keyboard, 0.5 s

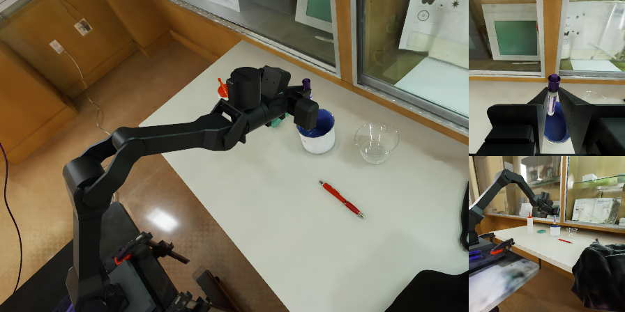R -7 504 511, 71 36 60, 65 -1 -76, 13. Camera 704, -28 78 56, 94 34 0

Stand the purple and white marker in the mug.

> f28 w1 x5
